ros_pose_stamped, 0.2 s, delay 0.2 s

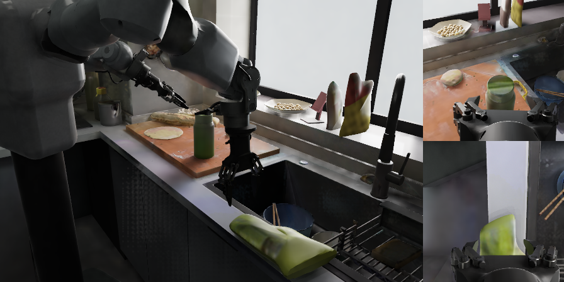R 199 -546 101, -5 -12 -99, 94 -35 -1, 82. L 473 -151 228, 56 -57 -60, -71 -70 0, 86. Camera -490 -921 553, 77 53 -35, 56 -83 0
right_pose: {position: {x: 0.1987, y: -0.5464, z: 0.1011}, orientation: {x: 0.819, y: 0.570, z: -0.056, w: 0.033}}
right_gripper: {position: 0.0817}
left_pose: {position: {x: 0.4728, y: -0.1509, z: 0.2284}, orientation: {x: 0.825, y: -0.344, z: 0.412, w: 0.174}}
left_gripper: {position: 0.0864}

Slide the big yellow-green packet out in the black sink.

right_pose: {position: {x: 0.1930, y: -0.5550, z: 0.0531}, orientation: {x: 0.810, y: 0.578, z: -0.097, w: 0.015}}
right_gripper: {position: 0.0894}
left_pose: {position: {x: 0.5106, y: -0.1850, z: 0.1906}, orientation: {x: 0.826, y: -0.344, z: 0.412, w: 0.172}}
left_gripper: {position: 0.0894}
